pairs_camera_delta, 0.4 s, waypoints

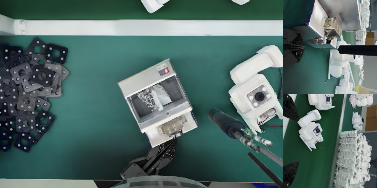R 373 -144 560, -19 -83 53, 97 -25 -4, 92. L 85 126 802, 70 -66 26, 68 73 3, 0. Camera 809, -3 9 -100

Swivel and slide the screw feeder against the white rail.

L: position x=-21 y=-24 z=-13 rotation rx=+0.8 ry=+0.0 rz=+2.1
